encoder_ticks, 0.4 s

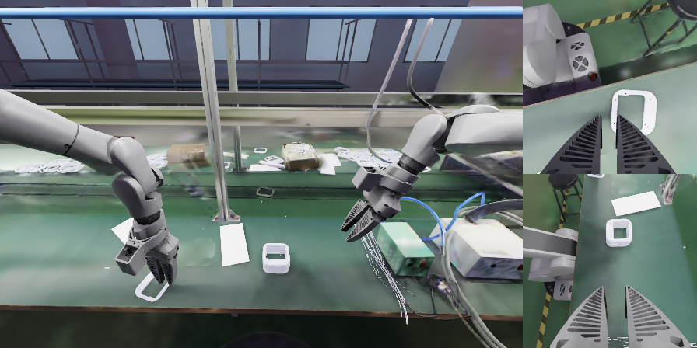R joints 45 -71 -129 -103 37 -17 62, 336 -238 161, 0 41 -91, 100 0 0, 33. L joints -51 48 154 -104 42 -44 -26, 267 302 41, -2 3 -100, 27 96 3, 24. Base. Camera -117 24 627, 86 0 -50, 0 -100 0
2554,1240,582,881,2469,1853,2757,33,1472,2589,3801,864,2523,1549,1756,24,0,0,2048

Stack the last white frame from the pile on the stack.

2554,1240,582,881,2469,1853,2757,33,1482,2631,3789,858,2591,1536,1781,25,0,0,2048
